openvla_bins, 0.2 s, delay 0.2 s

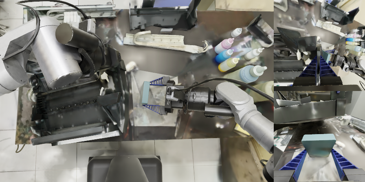R 35 14 787, -96 -6 28, 11 -98 16, 80. L -78 -87 650, 28 -9 96, 94 -20 -29, 9. Camera 846, 7 -15 -99

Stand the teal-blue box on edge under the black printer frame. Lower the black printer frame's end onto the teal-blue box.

104 130 127 129 124 107 153 128 128 128 128 128 128 0
